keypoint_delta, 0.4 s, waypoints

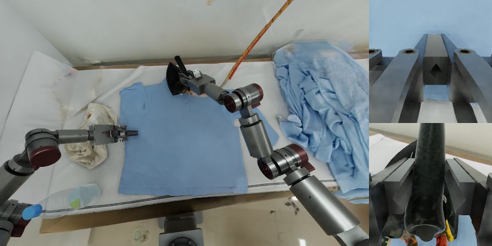R 36 620 446, -39 58 71, 89 3 46, 28. L -222 738 169, 61 76 23, 14 17 -97, 0. Camera 760, 5 95 30, 100 -5 0

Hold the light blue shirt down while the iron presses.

R404504457495498489441497470 L500500500500500500500500500
